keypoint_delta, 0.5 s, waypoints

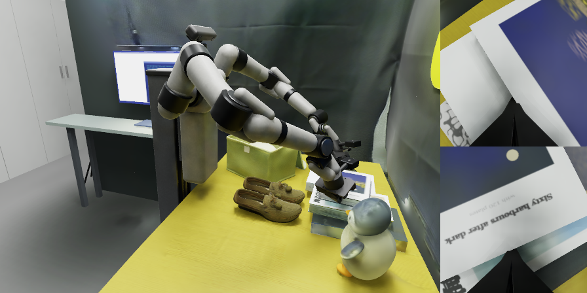R 389 472 784, 43 85 29, 59 -2 -81, 0. L 505 477 1005, 31 77 -56, -88 2 -47, 0. Base. Camera 567, 0 34 94, 100 0 0

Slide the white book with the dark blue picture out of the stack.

R445502487501501499501501499 L460499490480500492483500488 B500500500
